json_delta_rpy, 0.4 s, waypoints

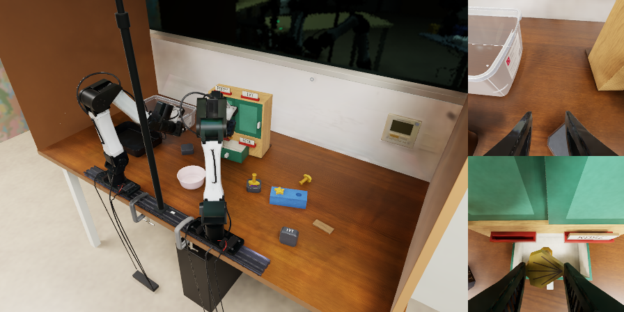R 431 1 147, 64 12 -76, 14 -99 -4, 40. L 381 238 109, 83 12 -55, 14 -99 0, 34. Camera -598 -742 901, 67 47 -57, 57 -82 -1

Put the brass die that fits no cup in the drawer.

{"right": {"position": {"x": 5.6, "y": -1.0, "z": -50.0}, "rotation": {"roll": -1.9, "pitch": 2.1, "yaw": -0.2}, "grip": 0.00}, "left": {"position": {"x": -0.5, "y": 0.4, "z": -0.1}, "rotation": {"roll": 0.4, "pitch": 0.4, "yaw": -0.1}}}
